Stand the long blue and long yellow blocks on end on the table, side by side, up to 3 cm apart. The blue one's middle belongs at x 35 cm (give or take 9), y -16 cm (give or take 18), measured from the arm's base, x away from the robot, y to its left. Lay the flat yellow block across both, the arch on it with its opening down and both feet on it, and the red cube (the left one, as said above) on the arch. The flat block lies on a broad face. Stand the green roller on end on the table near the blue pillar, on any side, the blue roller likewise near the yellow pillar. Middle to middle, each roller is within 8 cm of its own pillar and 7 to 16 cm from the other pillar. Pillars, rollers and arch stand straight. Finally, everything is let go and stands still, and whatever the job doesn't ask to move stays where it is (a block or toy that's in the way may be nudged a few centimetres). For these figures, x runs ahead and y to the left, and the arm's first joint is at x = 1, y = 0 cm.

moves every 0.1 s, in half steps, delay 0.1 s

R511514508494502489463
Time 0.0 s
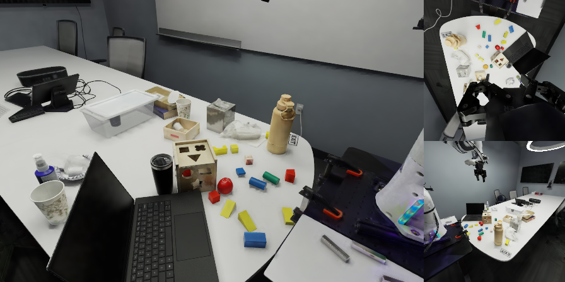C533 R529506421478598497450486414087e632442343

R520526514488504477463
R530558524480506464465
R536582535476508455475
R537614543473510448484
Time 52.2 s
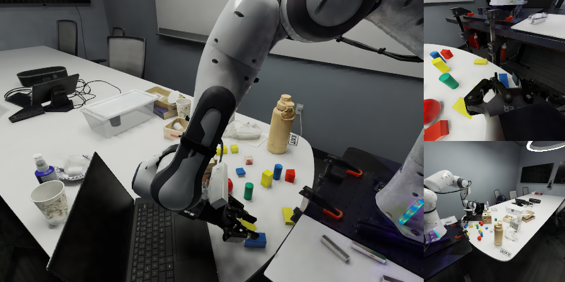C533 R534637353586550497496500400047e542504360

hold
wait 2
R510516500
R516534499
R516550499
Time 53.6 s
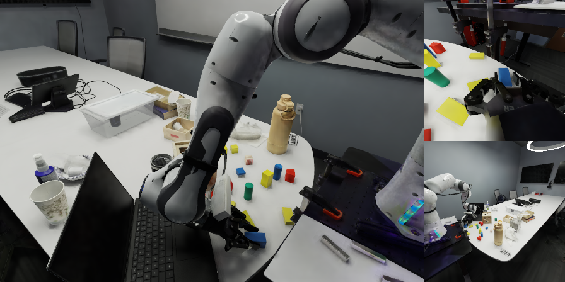C533 R536648352586550495494500400047e541512360

R499502504
R501502504
R501502504
R501502504
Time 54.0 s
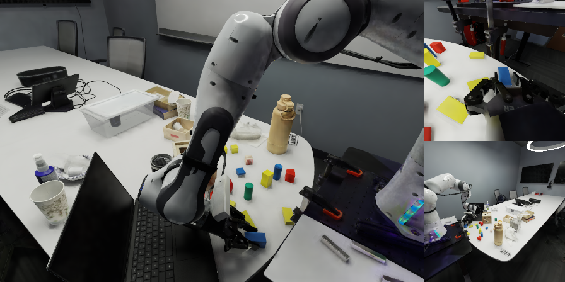C533 R536648352586550496495500400047e541512360

R501500504
R501498504
R501498504
R501498504
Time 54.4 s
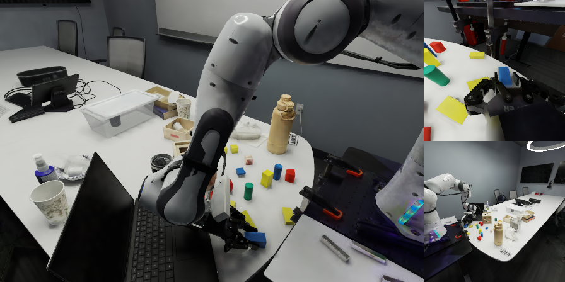C533 R536649352586550496495500400047e541512360

hold
hold
hold
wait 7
R500498500500502500460
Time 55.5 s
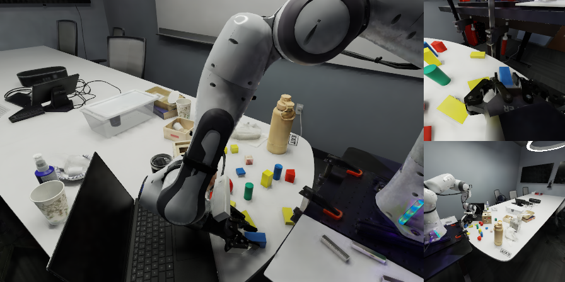C533 R536648353586550497496500400046e541512360

R500498500500502500460
R500498500500502500460
R500498498500502500465
R500498498500502500469
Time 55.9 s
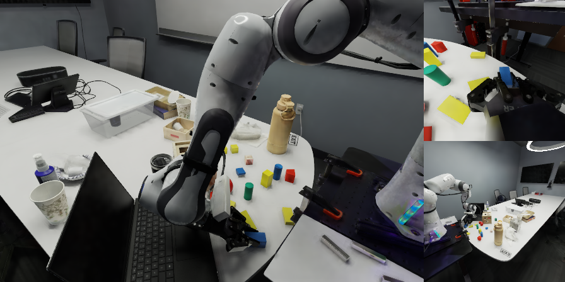C533 R536648353586550497496500400031e541512360

R500498498500502500469
R500498498500502500469
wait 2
R499498496
R499498496
R499480496502502500490
R499464496506502501490
R501450504528510505490
R504440509547516510490
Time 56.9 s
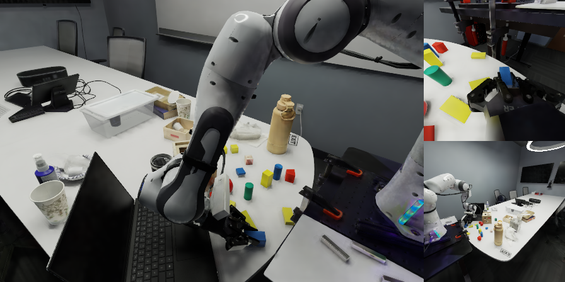C533 R535645354586551497493505400031e541508359

R512436523566522516490
R516440533576524520490
R521446542581526525490
R524450549582528529490
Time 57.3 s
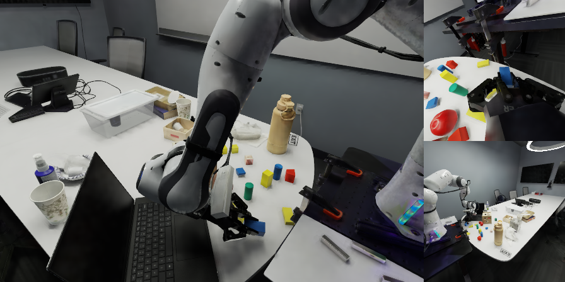C533 R535638358583555504482534408031e543500356

R525456555581530533490
R526456560581532535490
R525458565579534537490
R524460567576534538490
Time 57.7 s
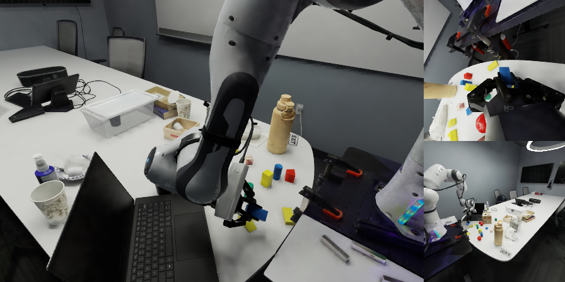C533 R538633366577562514462563432031e547488350

R524462569574536540490
R524464569572538541490
R522466569569540545490
R522468571567540547490
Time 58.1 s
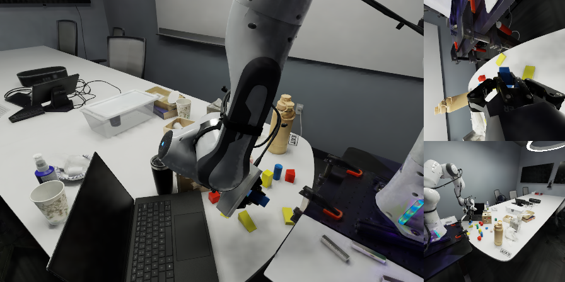C533 R540629379569569524437572472031e552479345

R520470569564542548490
R520472569560544549490
R519474566558548551490
R519478566554550552490
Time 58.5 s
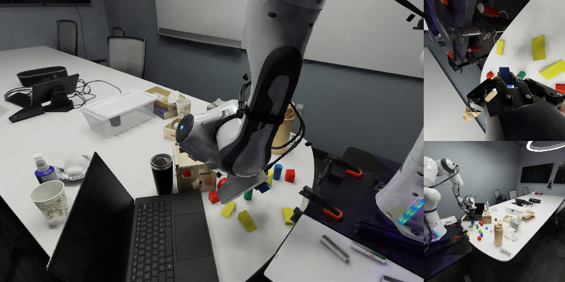C533 R543626389561574530422562506031e555474342

R517482564549552554490
R517486562547552555490
R514492555543554555490
R513496551539556554490
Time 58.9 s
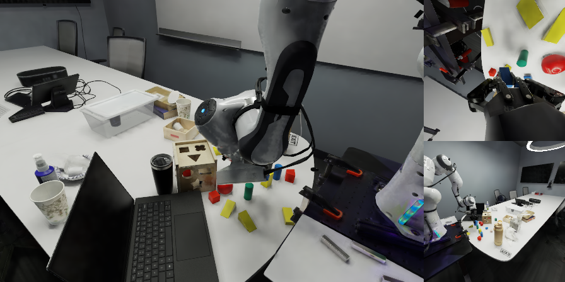C533 R546625401550580534417532546031e557471341

R509504540532552550490
R505510531526550545490
R501518518519544540490
R496526509516538533490
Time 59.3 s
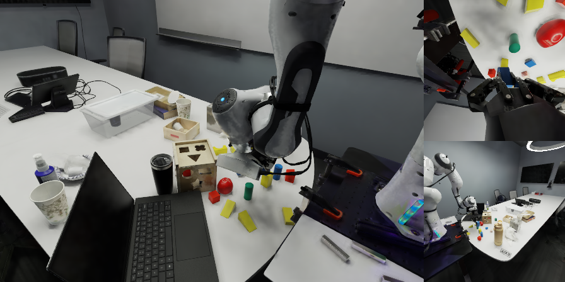C533 R547626407542584534426511566031e557471340

R495522505512524524490
R493516503507514516490
R493510503504506511490
R492506501503502509490
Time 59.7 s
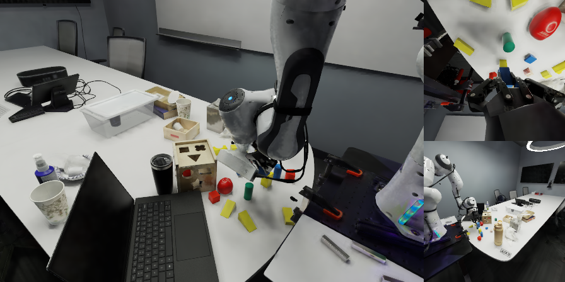C533 R548628407540585533432503574031e557472340

R490504500503502509490
R492504501503502509490
R494502499501500506490
hold
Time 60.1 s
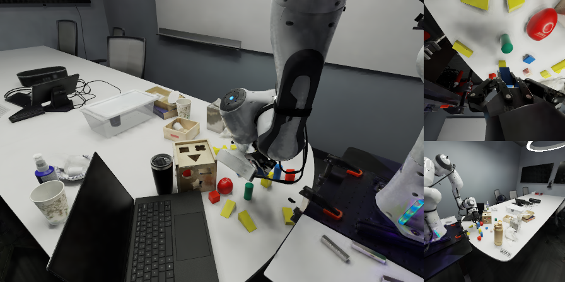C533 R547629407537587533433500574031e556473340

hold
hold
hold
hold
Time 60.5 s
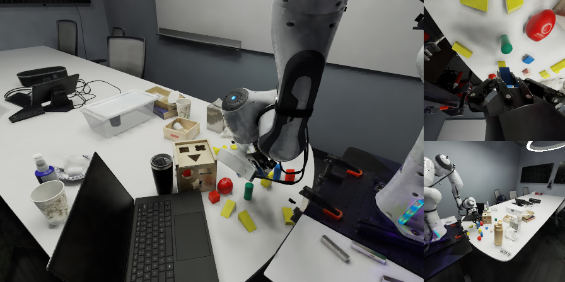C533 R547629407537587534433500574031e556473340

hold
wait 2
R498520500500498500490
R496538497500494500490
R495556495500494500490
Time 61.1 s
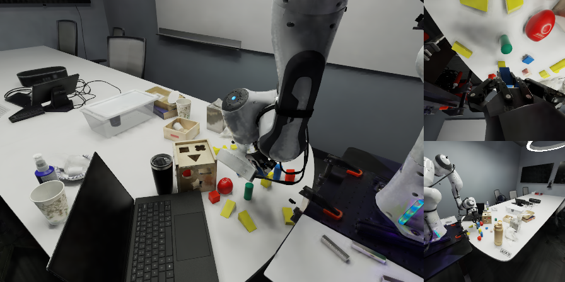C533 R547630407536587534432499574031e555474339

R495568495
R494556499
R491556504
R489552506
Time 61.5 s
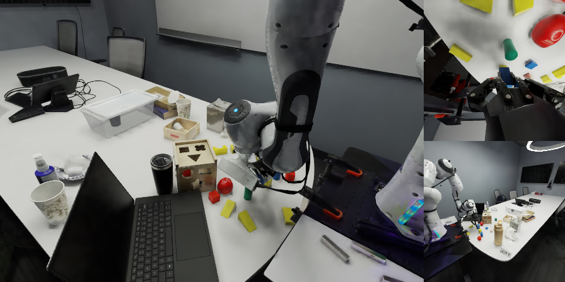C533 R547637406536586536430499572030e551480338

R489550504
R489540502
R490538500
R490534500
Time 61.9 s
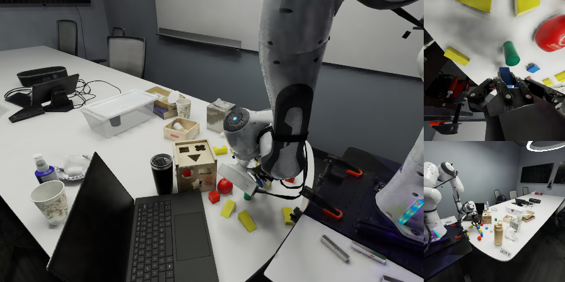C533 R547641407536586536430499571030e549484338

R488534498
R490534498
R490530498
R490530498
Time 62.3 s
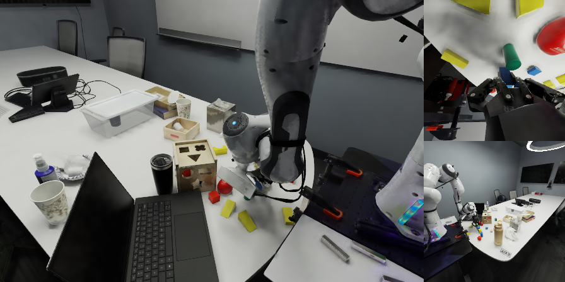C533 R547644407536586536430499571030e548487338

R490530498
R491526496
R492522497
R492518497
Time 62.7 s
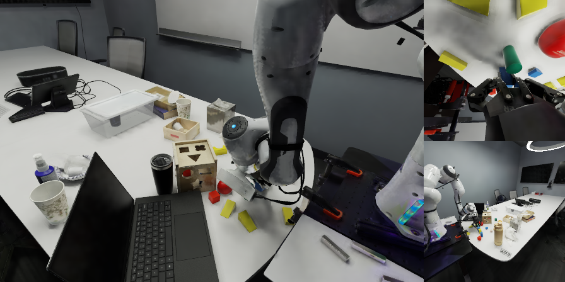C533 R547646407536586537430499571030e547488339

R492514497
R491514496
R491514496
R492512497
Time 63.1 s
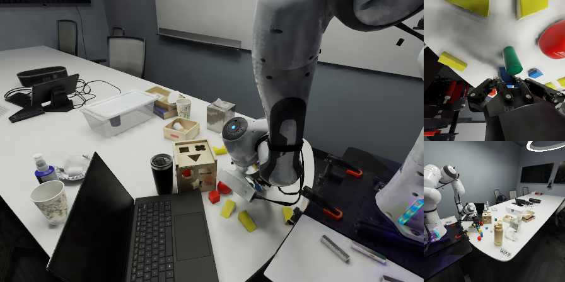C533 R546647407535586536430499572030e546489339

R496508499
hold
hold
hold
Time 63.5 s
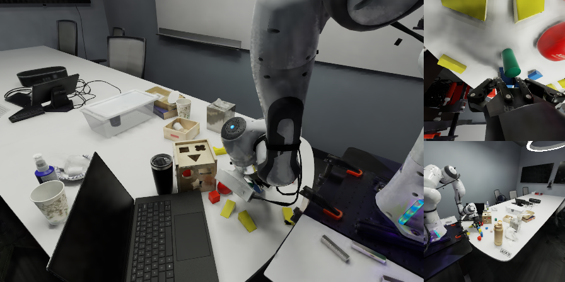C533 R546647407535587535431499572031e546489341

hold
R500502498500498500517
R500502498500498500517
R500502498500498500517
R500502498500498500512
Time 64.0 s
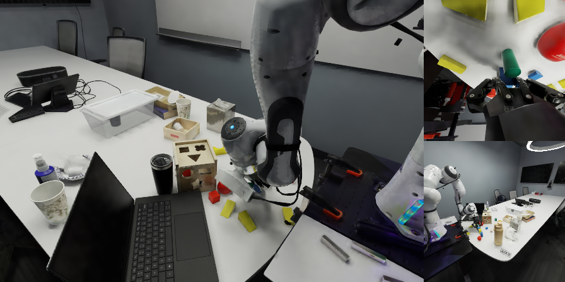C533 R546648406535587535431499572045e546489341

hold
hold
hold
hold
